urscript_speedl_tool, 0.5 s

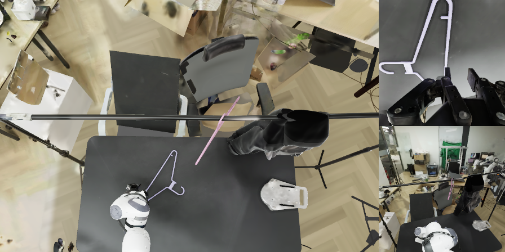R -268 1813 170, 22 89 41, -84 -4 54, 34. Camera 1926, 0 96 29, 100 0 0

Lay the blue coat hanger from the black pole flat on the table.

speedl(in_tool([0.000, -0.001, 0.002, 0.00, 0.00, 0.00]), a=5)
rq_move(156)
